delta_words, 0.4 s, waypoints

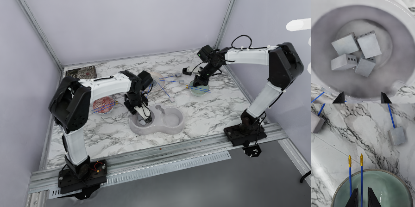R 228 681 653, -35 93 13, 29 -3 96, 12. L -87 694 478, 3 99 11, -79 9 -60, 44. Camera 768, 0 80 60, 100 0 0

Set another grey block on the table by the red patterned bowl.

R right 0 close 1 L right 7 up 1 near 19 tipnear 6 cw 11 tipright 6 open 1
